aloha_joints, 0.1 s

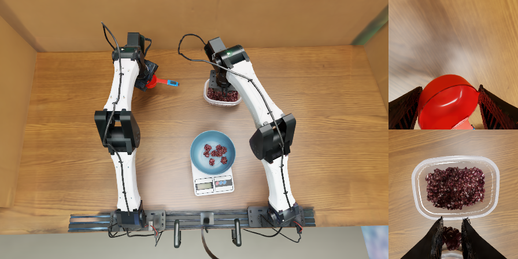R joints 24 136 136 -83 8 34, 467 -76 146, 21 -7 -98, -18 -98 3, 19. L joints -2 142 135 -67 2 -65, 546 223 95, 27 -4 -96, 85 -46 26, 64. Camera 29 36 903, 34 0 -94, -3 -100 -1
[-0.035, 2.476, 2.361, -1.173, 0.035, -1.134, 0.71, 0.414, 2.365, 2.376, -1.445, 0.139, 0.585, 0.21]

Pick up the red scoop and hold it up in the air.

[-0.035, 2.418, 2.354, -1.172, 0.035, -1.134, 0.65, 0.411, 2.329, 2.365, -1.443, 0.127, 0.575, 0.16]
